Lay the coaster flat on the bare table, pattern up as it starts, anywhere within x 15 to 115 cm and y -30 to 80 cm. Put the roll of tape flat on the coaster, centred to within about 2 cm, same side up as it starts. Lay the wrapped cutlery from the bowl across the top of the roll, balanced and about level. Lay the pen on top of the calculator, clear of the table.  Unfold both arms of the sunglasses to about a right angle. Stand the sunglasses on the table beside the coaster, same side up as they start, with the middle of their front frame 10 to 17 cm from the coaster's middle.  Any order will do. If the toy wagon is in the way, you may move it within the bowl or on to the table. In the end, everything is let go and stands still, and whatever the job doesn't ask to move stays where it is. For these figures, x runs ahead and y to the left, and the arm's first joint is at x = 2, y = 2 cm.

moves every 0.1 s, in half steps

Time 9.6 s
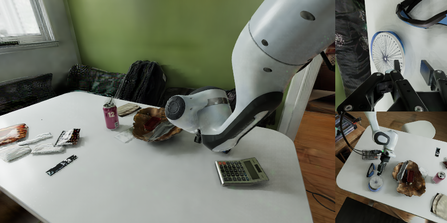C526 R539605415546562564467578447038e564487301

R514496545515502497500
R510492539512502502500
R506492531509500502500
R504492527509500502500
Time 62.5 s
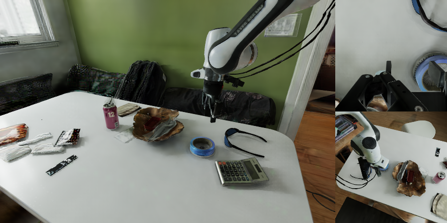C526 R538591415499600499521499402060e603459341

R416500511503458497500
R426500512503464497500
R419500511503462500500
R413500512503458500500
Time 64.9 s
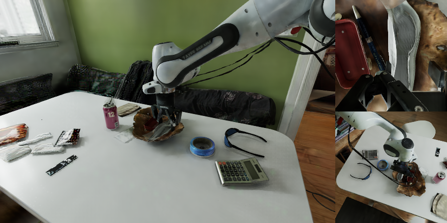C526 R492602413501600498583498445060e583496347

R490516515
R489512514
R487506515
R487502515505498504500
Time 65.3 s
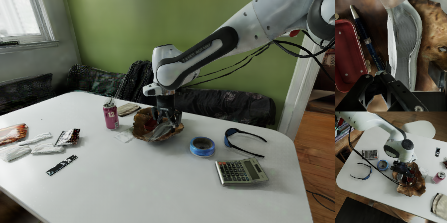C526 R493603413502600498583498445060e583497348

R487500515505498504500
R490502512
R492502506
R495502503
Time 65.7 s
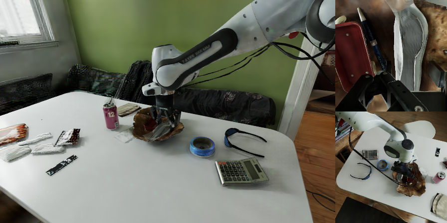C526 R491603415500600500584500445060e583498348

hold
hold
hold
hold
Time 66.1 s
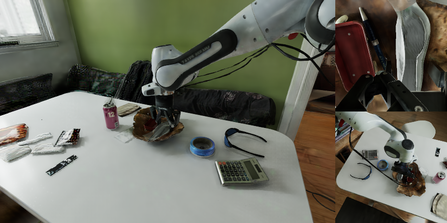C526 R491604415500600500584500446060e583499348

hold
R503500500500502500460
R503500500500500500460
R503500500500500500460
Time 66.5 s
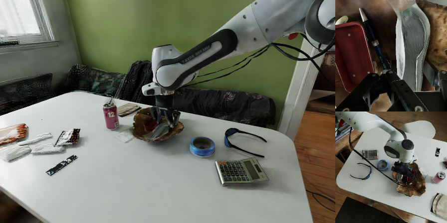C526 R491603415500600500584500445044e583499348

R503500497500500500460
R503500497500500500460
R503500497500500500460
R503500497500500500460
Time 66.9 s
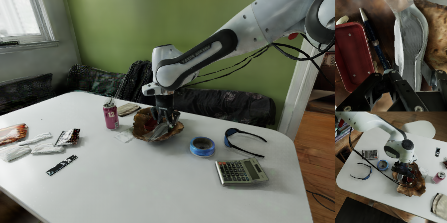C526 R491603415500600500584500445041e583499348

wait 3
R503500497
R503480497
R503458497
R515422491
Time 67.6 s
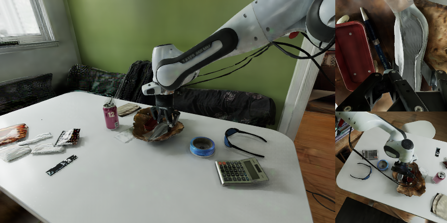C526 R490602415499600500584501446041e583497348

R527392486
R555404470
R579430454498500496490
R594460445
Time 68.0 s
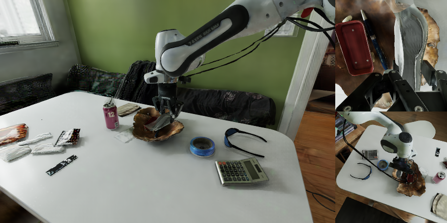C526 R495591413498600501584502446041e588484347

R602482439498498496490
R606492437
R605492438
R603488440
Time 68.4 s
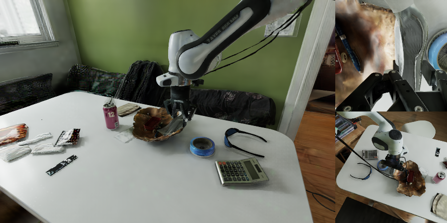C526 R508592405500600500585500447041e594471344

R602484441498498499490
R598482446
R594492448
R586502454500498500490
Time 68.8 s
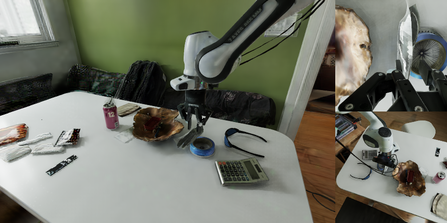C526 R521594398500600500586500449029e601462341

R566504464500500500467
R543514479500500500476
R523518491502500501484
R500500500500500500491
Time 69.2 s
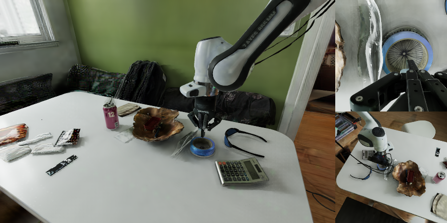C526 R528597392501600499586499449000e603458340

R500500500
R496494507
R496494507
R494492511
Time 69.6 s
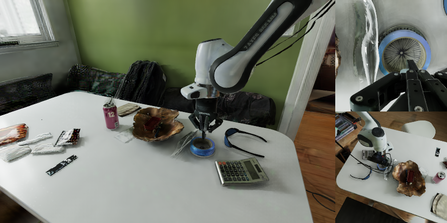C526 R529598391501600499586499450000e603458340

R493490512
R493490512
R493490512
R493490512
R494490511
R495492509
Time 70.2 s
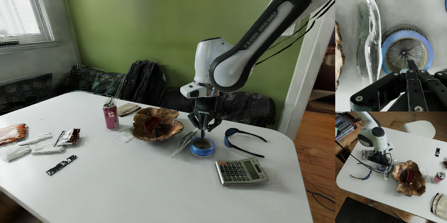C526 R528597392500600500586500449000e603458339

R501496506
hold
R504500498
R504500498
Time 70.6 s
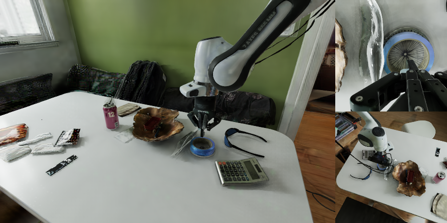C526 R528597393500600500586500449000e603458339

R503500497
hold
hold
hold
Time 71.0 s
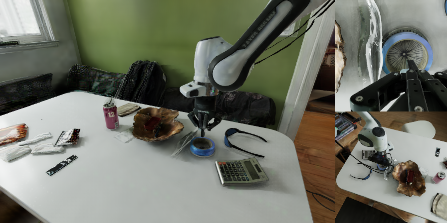C526 R528597393501600500586499449000e603458339

hold
R486498491504500498540
R473496486509500495540
R449492477520502488540
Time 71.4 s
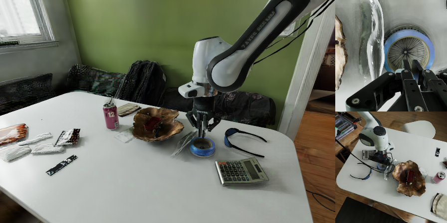C526 R527597392501600500587499450012e602458339

R433488468530502483540
R421486464535502479533
R421486467536502481525
R435492478531502484516
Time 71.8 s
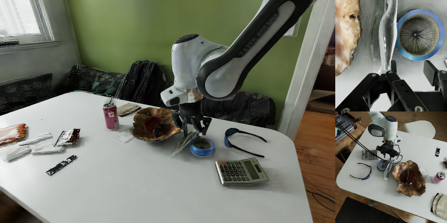C526 R515593384512598517587498450051e593459330

R447500493526502487507
R458508501522504489500
R462514508520504491500
R465518508516502493500
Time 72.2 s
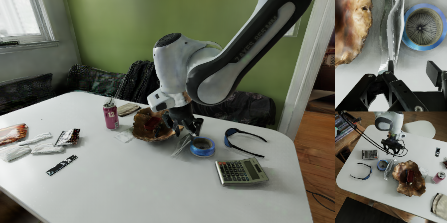C526 R510591381517595526586498450055e588460325

R468520505515502494500
R475520505511502496500
R478518508511502496500
R479516506511502496500
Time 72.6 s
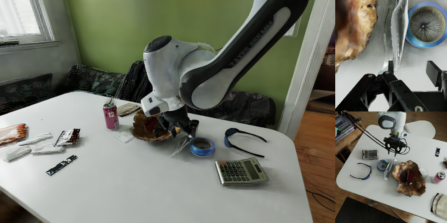C526 R506590380520593530586498449055e585463323

R478516505511502496500
R475516503511502496500
R479518504510500498500
R482520506508500499500
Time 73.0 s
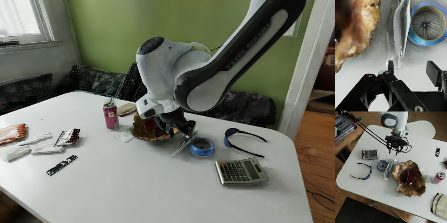C526 R504590379522592533586498449055e583464322

R490520510506500499500
R493520512
R494520511
R492520509
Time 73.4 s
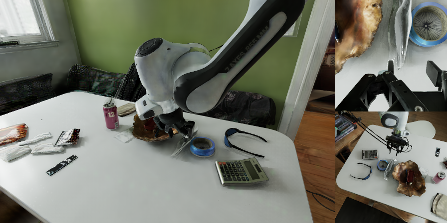C526 R504590380522591534586498449055e583465322

R494518508
R495514503
R494506501
R496500499
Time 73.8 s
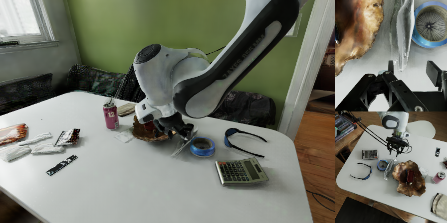C526 R503593381523591536586499449055e581466323

R497498497
R500496497
R500498497
hold
